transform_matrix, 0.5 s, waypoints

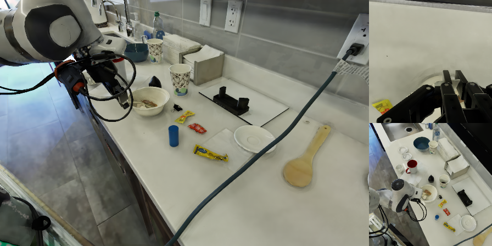R 403 28 63, 24 -8 -97, 29 96 0, 9. Camera 80 -399 393, 66 40 -64, 51 -86 0
matrix: -0.926 0.288 0.243 0.403 0.278 0.958 -0.076 0.028 -0.255 -0.003 -0.967 0.063; gripper: 0.009

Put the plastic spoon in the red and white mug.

matrix: -0.925 0.288 0.248 0.402 0.276 0.958 -0.080 0.028 -0.260 -0.006 -0.965 0.064; gripper: 0.000
